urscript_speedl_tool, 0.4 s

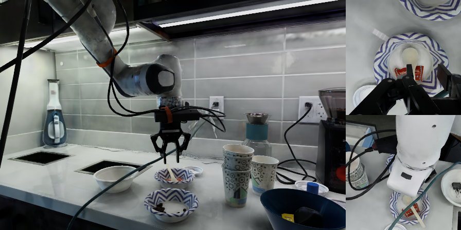R -8 218 687, 2 100 0, -98 2 -18, 41. Camera 323, 0 9 100, 100 1 0

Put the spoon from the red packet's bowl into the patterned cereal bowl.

speedl(in_tool([-0.066, -0.006, 0.025, -0.01, -0.01, -0.09]), a=5)
rq_move(138)
